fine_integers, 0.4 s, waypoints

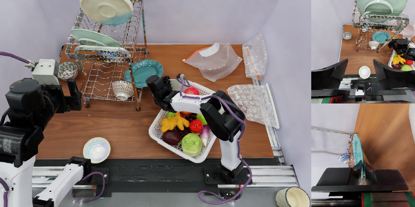R 435 9 106, 90 -3 -44, -42 -39 -82, 7. L 185 295 388, 91 0 -42, -1 -100 -1, 86. Camera -171 13 954, 49 -1 -87, 0 -100 1
43451,942,10569,-18853,12803,-11968,720,18532,29508,38758,-26493,184,-16838,8560

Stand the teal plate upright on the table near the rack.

44855,1735,15969,-16520,12941,-11794,0,18499,29527,38715,-26505,189,-16841,8560
